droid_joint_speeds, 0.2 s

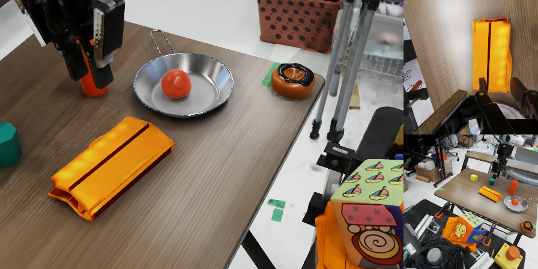R joints -11 33 11 -100 -6 120 100, 610 -4 140, -21 3 -98, 97 -12 -21, 35. Camera 247 392 536, 36 -64 -68, -87 -49 0

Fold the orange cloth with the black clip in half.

[-0.01, 0.00, 0.01, 0.00, -0.01, 0.00, 0.00, 0.60]
